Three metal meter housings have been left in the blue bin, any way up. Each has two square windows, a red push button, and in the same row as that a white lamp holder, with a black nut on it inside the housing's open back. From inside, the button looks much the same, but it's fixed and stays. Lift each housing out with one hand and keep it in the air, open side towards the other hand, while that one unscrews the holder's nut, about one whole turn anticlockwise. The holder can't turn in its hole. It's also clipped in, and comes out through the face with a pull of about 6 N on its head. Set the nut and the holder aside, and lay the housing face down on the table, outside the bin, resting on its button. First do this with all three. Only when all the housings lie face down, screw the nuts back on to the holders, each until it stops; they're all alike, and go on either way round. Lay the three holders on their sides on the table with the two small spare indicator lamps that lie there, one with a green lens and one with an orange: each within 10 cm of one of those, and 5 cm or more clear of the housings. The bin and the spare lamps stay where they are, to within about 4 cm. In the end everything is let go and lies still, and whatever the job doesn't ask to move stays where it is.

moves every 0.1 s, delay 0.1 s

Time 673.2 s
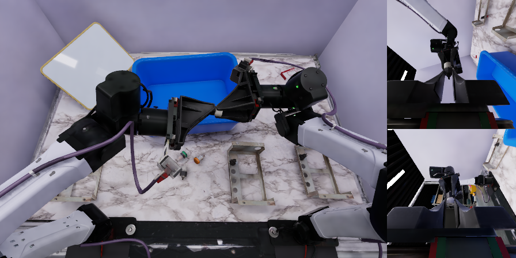C562 R514598317401490493491599489023 L512598312598518498483596520021

R499501500 L498502498
L499502498
L499502497
L499501498
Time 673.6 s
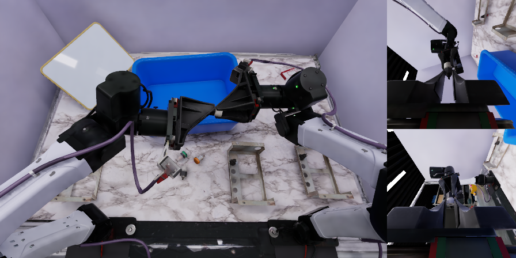C562 R514598317401490493491599488023 L511598312598518498483596521021

L500501498
hold
hold
hold
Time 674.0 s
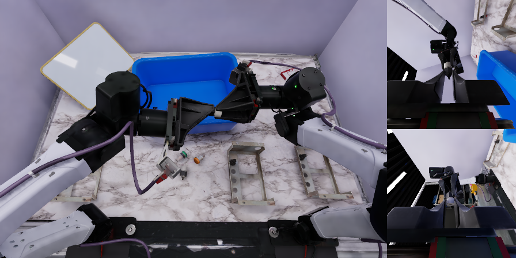C562 R513599317401491493492599486023 L511598312598519498482596521021

hold
hold
R500498501501501501529
R500498501501501501529
R500498501502501501526
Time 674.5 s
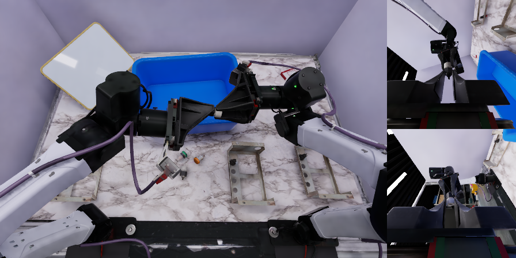C562 R513599318401491494492598482048 L511599311598519497482596521021

R501498498506500501500 L500497501
R501499497507499501500 L500496502
R501499497506499501500 L500496502
R501499497506499501500 L500496502
R504499497506499501500 L500496502
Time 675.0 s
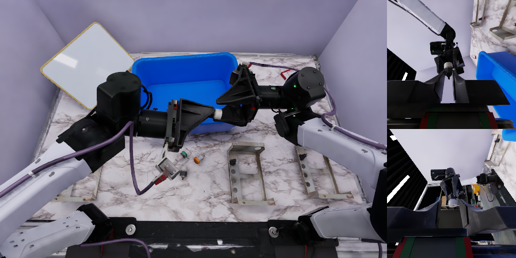C562 R513599318401491495492598482050 L511599311598520497482596521021

R506499498505499501500 L500496502
R506501498515500501500 L500496502489497498490
R504502498525502500500 L500497502478495498490
R504502498538504500500 L500497501465492498490
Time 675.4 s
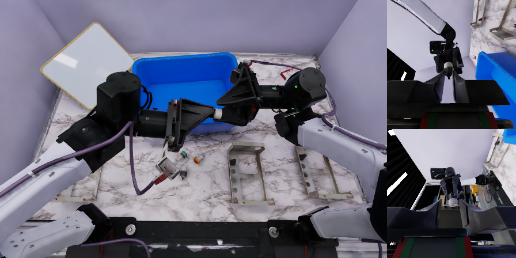C562 R514599318401490494491599492050 L511600311598519497482597513021

R503501499547506500500 L500495501455491498490
R503497501550507500500 L500491502452490498490
R502493504551508501500 L501490502452490498490
R501492506544508501500 L501495502456491499490
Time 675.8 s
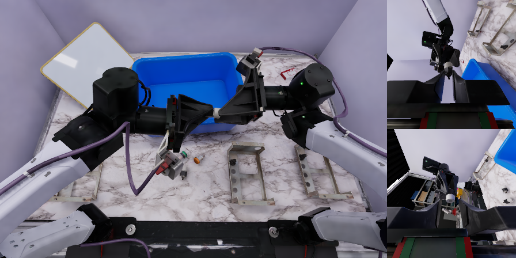C562 R515598315400493496492593535050 L511597312599516498484595474021

R500493507537507500500 L501500502460493500490
R499495508528506500500 L501501502468494501490
R499495508522505500500 L501500502475495500490
R497495507515504500500 L501499501483497500490
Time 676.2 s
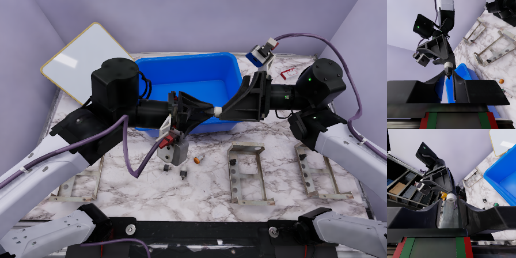C562 R515597315400494499495578562050 L511597312599516499486582444021

R494494506509503500500 L501498501489498500490
R495493504505502500500 L501497501494499501490
R495491503504500500500 L501496502497499501490
R496490501 L501496502
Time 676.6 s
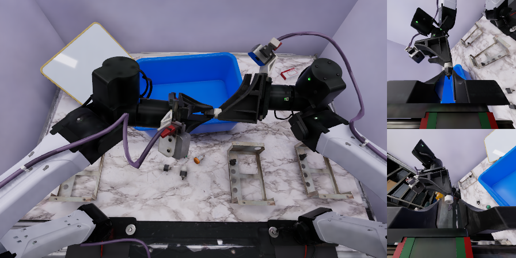C562 R515598316400495502498574567050 L511598311599516499487577438021

R496490501 L501496502
R496491500 L501497502
R496491500 L500498502
R497493500
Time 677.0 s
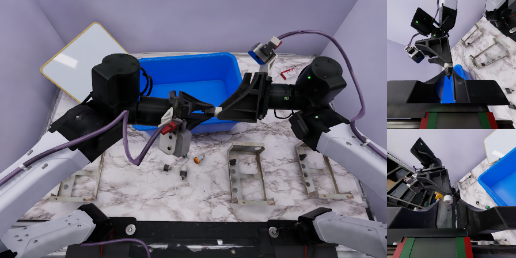C562 R514596316400495501497573568050 L511596312599516499487576437021

R498496501
hold
R499502501
R499502501
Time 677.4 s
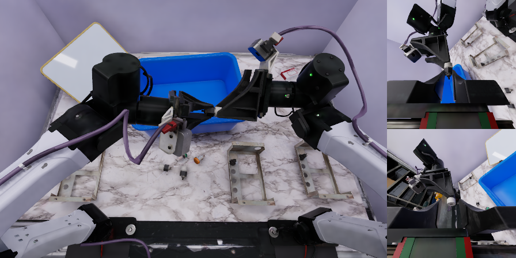C562 R514595316400495501497572569050 L511597312599517499487576436021

R499502501
R500502502
R500501501
hold
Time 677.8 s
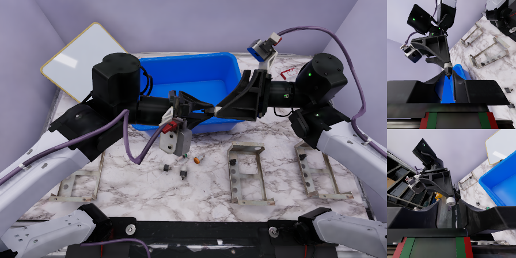C562 R514596316400495501497573569050 L511597312599517500487576436021

hold
hold
R500500500500500501467
R499500500500500501467
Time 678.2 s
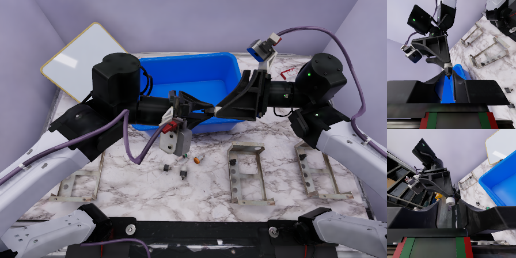C562 R514596316400495501497573569041 L511597312599517500487576436021

R499500500500500501476
R499500500500500500494
R499500500500500500495
R499500500499500500495
R499500500488499500505 L500500500511503500490
R500500500476498501500 L500500500522505500490
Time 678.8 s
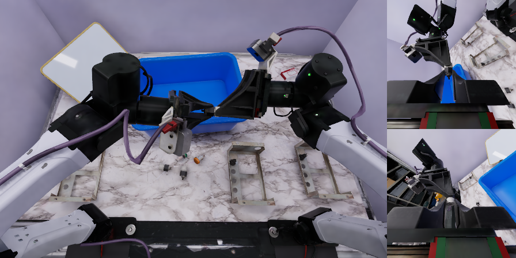C562 R514595316400495501497573569023 L511597312599517500487576437021

R500499499462496501500 L501500499537507501490
R500499498452494501500 L501501498548509502490
R501503497447493500500 L500504497552510502490
R503507497445492500500 L501508497552510503490
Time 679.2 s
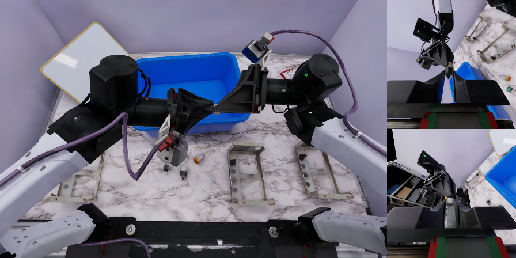C562 R513594318400492500492590542023 L511595313599517499484593467021

R503509497450493499500 L501510497545509503490
R503509497456493499500 L501510498540508502490
R504507497465495499500 L501507498533506501490
R503506497472496499500 L501507498527505501490
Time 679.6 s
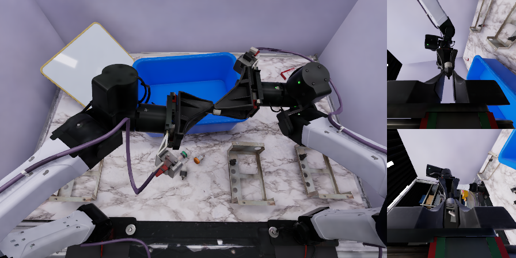C562 R513596318401489498489599505023 L511596312598518499482598504021

R503506497480497499500 L501508498518504501490
R503506497485498499500 L501508498512503501490
R502508497488498498500 L501510498507502501490
R502510498490499498500 L500511498503501501490
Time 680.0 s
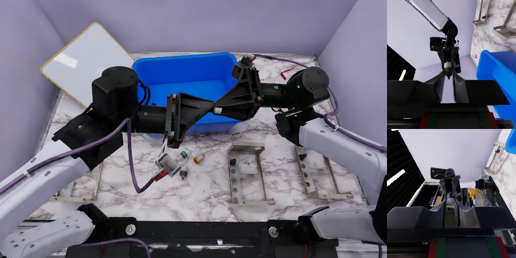C562 R513595318401488497488599494023 L511595312598518499483597519021

R502510498492499498500 L500512498
R502511498493499498500 L500512498
R502509498494499498500 L500511499
R501505499496499499500 L500507499
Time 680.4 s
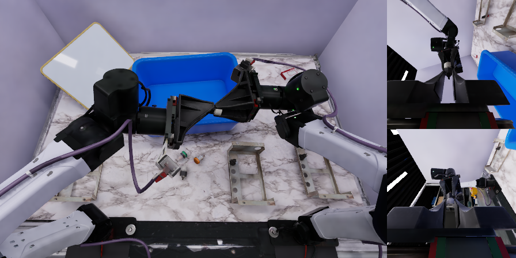C562 R513598318401488498489599489023 L511597312598518498483596520021

R501502499 L499504499
L499503499
L499502499
L499502500
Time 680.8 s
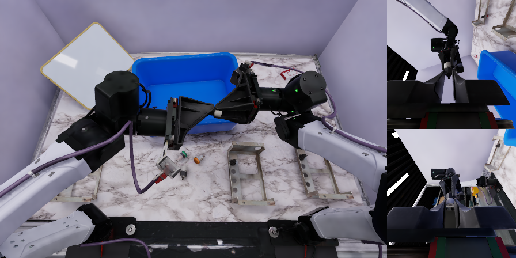C562 R513598317401489497489598486023 L511598312598518498483596521021

L499502500
L499502500
L499502500
L499502500
L499502500
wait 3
R501500500501500500520
R501500500501500500520
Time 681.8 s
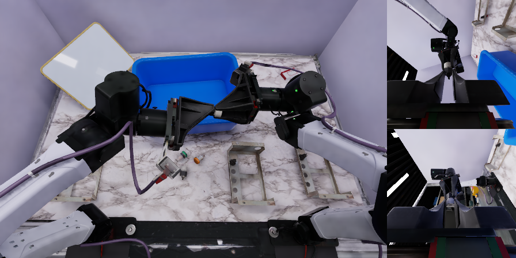C562 R513598317401489497489598486026 L511598312598518498483596521021

R501499501501501500516
L501496499
L502494500502501498490
L502494500502501498490
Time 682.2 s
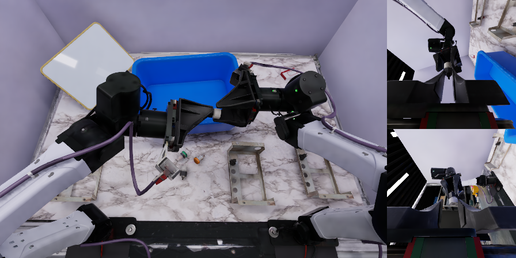C562 R513598317401489496490598486042 L511600312598520498480596519021

L501494500503501498490
L501494500502501498490
L501495500502501498490
R503499501 L501496499
R507499501 L501497499
R523502502503502498500 L501499499
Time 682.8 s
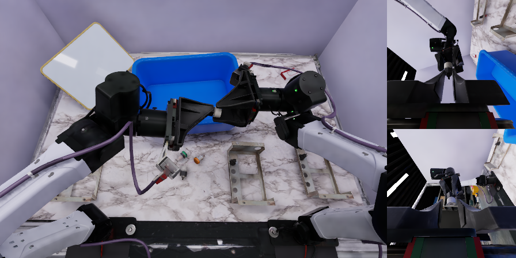C562 R513599317401489497490598485042 L511598312598519499482596521021

R538505502505503496500
R540516505524509493500 L500508500488493502490
R532527506542514491500 L499515502477485505490
R521534507552516486500 L497527501462474508490
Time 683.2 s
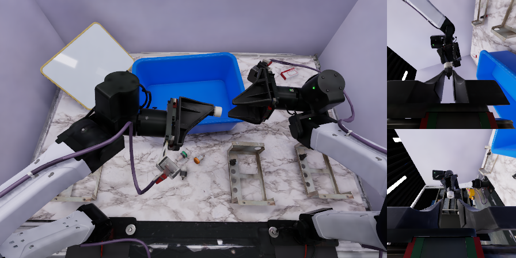C562 R525600321401493508494600502042 L511599312598519500481597516021

R515540509554517482500 L494536499451467511490
R514540516553517477500 L491539500446462512490
R515541519553517473500 L488538503445458513490
R517539521552514467500 L488532504448455511490
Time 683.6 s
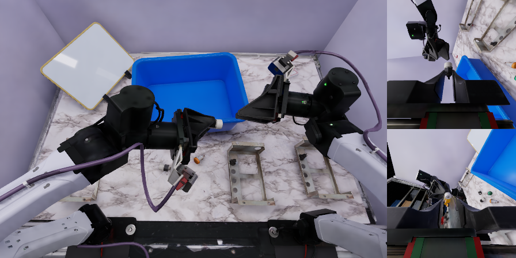C562 R529608321403503522514587548042 L512609308593534513471590468021

R518533522553511463500 L489531504450453510490
R517524521551506461500 L488535502453450509490
R516518520549502460500 L487535501457448509490
R511514514540497463500 L487533500462445507490
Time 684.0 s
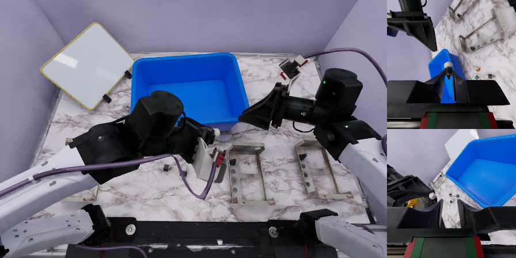C562 R534617327411523539546547576042 L513619308580554527484563424021

R508511510533495467500 L488530499467444506490
R506507508525495474500 L488529499472441504490
R505504507520496479500 L488528499477440502490
R502498505514497487500 L488528500485437499490
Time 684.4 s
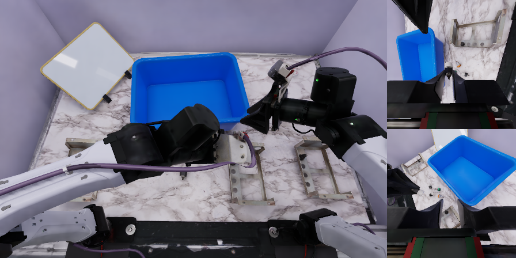C562 R537622328419539544552513584042 L512630305558571541520536409021

R499492504510497493500 L488528501492436497490
R497487503507497498500 L489526502500436493490
R495485503506497500500 L490524503507437491490
R493484502505497501500 L491523504515440486490
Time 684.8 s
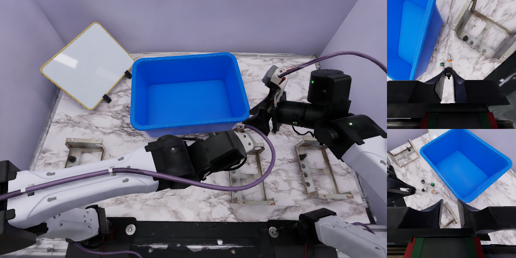C562 R538625329422544545552505585042 L511642303531575558564528429021

R493483502505497502500 L490525504521443483490
R493485502504498502500 L489527504528449478490
R495491501502498502500 L489528505533455475490
R497496500 L491530504536462474490
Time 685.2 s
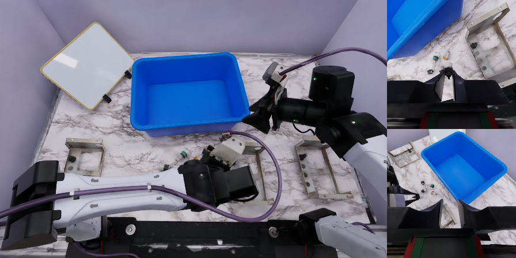C562 R537621329421542546551502586042 L510654300510563577592524469021

R498498500 L496529503538468473490
R498499500 L497526505534476478490
R498498500 L496524508530483484490
R498499500 L495515511523489489490
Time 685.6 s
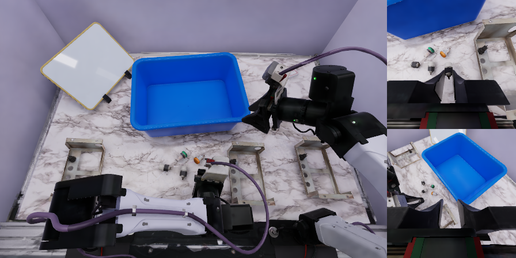C562 R537621329421541545550502586042 L509668298498542591599510497021

L495508511518493493490
L496502509514497497490
L496501507511499500490
L494500505509500502490
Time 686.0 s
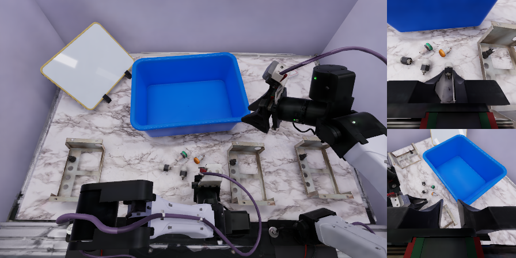C562 R536620329420540545550502587042 L510672300496534594600501504021

L493500503507500504490
L493500502506500505490
L492500502505500505490
L492500502505500506490
